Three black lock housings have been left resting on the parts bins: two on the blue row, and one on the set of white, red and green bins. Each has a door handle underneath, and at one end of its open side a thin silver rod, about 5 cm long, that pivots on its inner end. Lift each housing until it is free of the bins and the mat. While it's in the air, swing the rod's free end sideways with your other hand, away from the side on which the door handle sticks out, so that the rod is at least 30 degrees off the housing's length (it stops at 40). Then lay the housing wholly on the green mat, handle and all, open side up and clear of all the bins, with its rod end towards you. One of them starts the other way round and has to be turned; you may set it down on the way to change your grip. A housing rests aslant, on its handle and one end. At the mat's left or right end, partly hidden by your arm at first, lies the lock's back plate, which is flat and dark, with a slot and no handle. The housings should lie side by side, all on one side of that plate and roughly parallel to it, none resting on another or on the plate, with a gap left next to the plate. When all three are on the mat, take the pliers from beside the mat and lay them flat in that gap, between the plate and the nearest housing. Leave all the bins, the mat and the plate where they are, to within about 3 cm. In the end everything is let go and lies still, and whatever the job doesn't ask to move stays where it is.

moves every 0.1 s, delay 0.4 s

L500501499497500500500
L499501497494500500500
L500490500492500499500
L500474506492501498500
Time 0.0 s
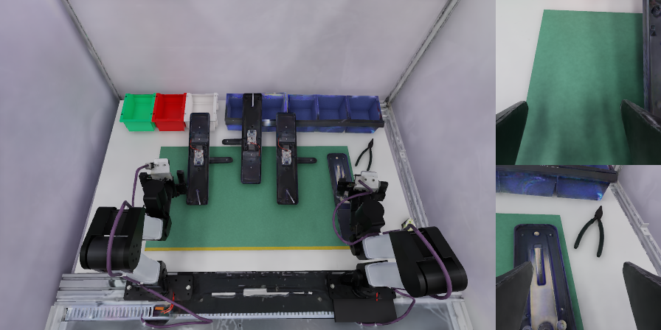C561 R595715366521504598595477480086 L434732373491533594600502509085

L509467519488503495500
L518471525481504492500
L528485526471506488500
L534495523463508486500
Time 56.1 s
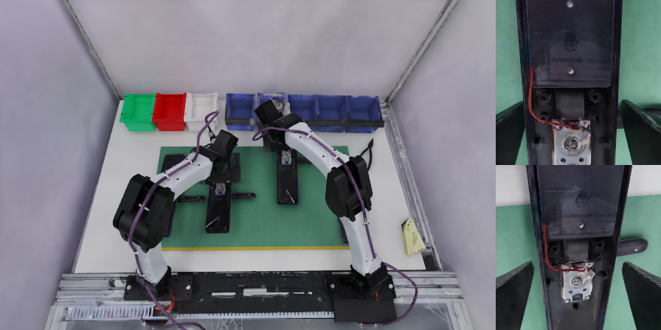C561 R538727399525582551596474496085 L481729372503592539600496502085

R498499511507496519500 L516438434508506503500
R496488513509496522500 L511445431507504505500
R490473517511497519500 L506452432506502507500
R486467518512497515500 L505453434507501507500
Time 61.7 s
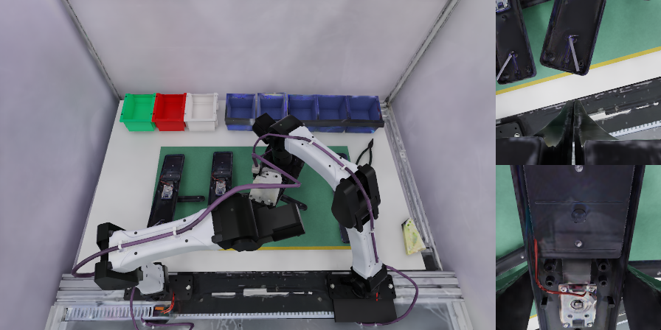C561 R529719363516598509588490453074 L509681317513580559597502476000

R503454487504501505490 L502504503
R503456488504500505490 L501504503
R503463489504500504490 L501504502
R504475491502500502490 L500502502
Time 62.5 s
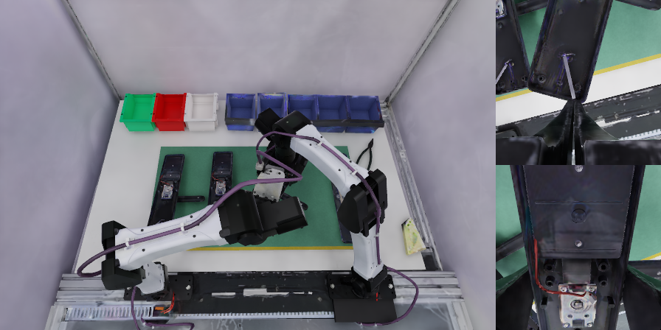C561 R530707359511598513587496452074 L510682319513580559597503475000

R497509505
R497509505 L503500502501501500500
R498508504 L506502504
R498508503 L513504510
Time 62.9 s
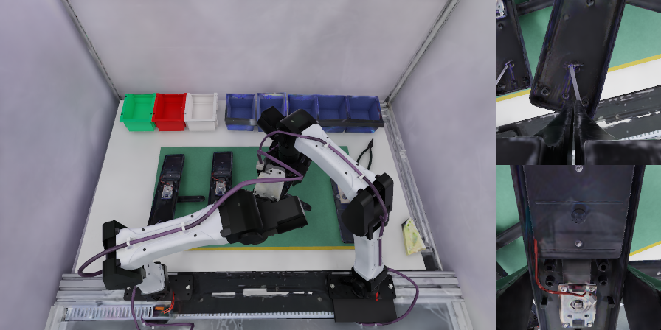C561 R530705358512599512587495451074 L510682319513580559597503475000

R499508503 L519507515
R499506502 L518513513
R500503501 L516515508
L505511502501501496500
R502499499 L493512498
R502499498 L482504497500501498500
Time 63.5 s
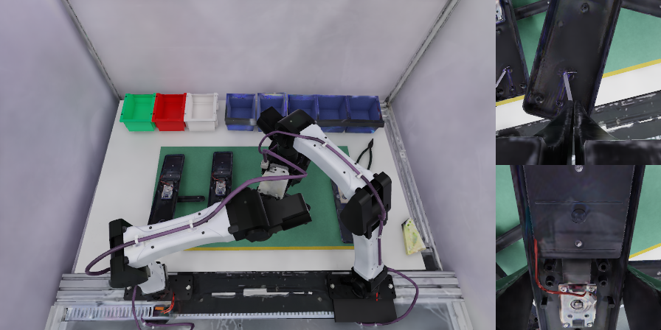C561 R530708359512599512587495451074 L514687323510580559597506475000

R502499499 L476492498501501496500
R502499498 L473485500501501496500
R502499499 L472487501501501497500
R502499499 L471491505
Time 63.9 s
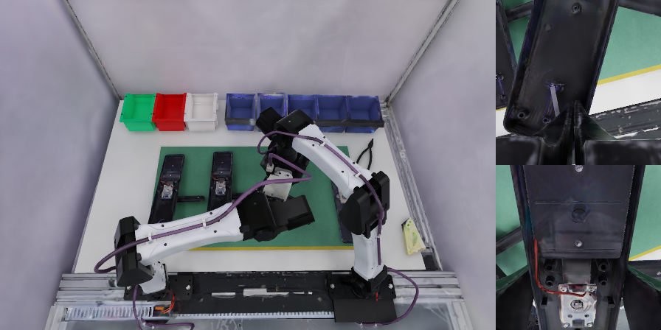C561 R529708359512599512587495451074 L512694323509581558596507474000

L471495509
L479490508500500500500
L489482505
R502499498 L499477503
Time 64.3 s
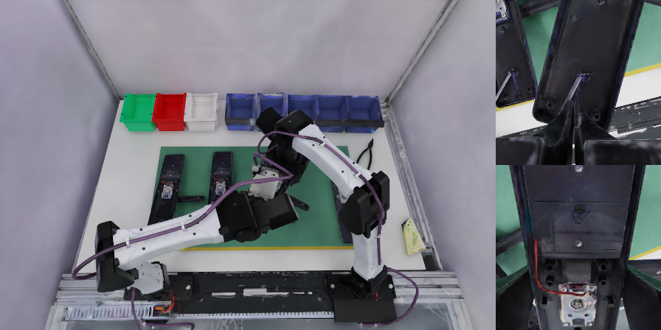C561 R529708359512599512587495451074 L503691323511581558597505474000

R502499497 L504471502
R502499497 L507474502
R502499498 L505480501501500499500
R501499498 L500487499
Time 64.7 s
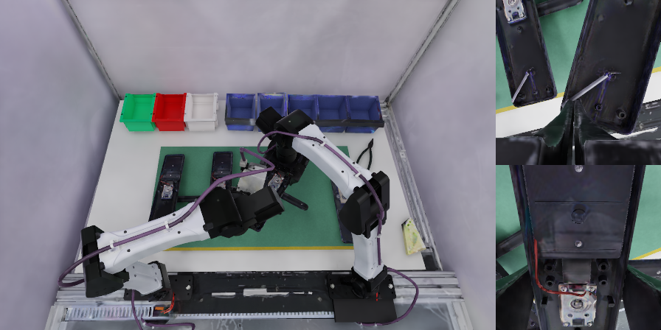C561 R529708360512598513587496451074 L500689325511581558597505474000

R501499499 L499490498
L500490499
L501490499
L501490499
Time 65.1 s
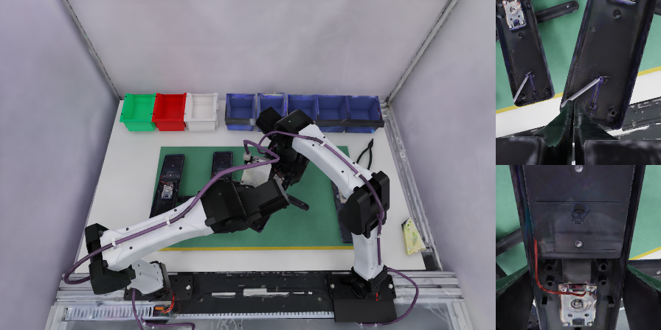C561 R529708360512599512587495451074 L502684326512581558597504474000

L501491499
L501492500
L500495500
L499498500
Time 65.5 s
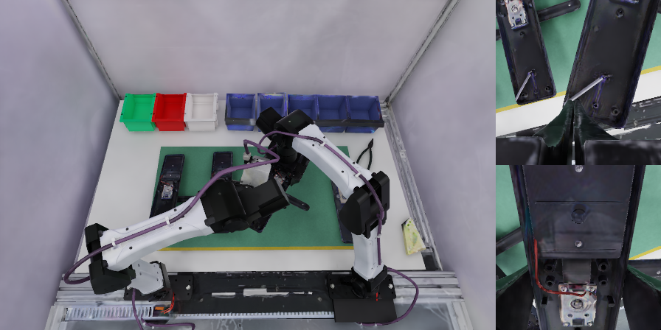C561 R530708359512599512587495451074 L502683326512581558597505474000

hold
hold
hold
hold
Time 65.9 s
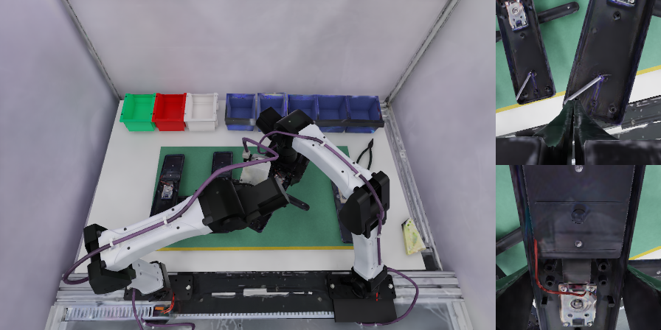C561 R530708359512599512587495451074 L502682326512580558597504474000

R499502502500497501490 L499494499501500500540
R498505505501493501490 L497488497500500501540
R495512510501485501490 L486487505501500499540
R491517515501479502490 L475490514503499498540
R487526524501471502490 L456505526504498498540
R484536530501465502490 L442515536505497497530
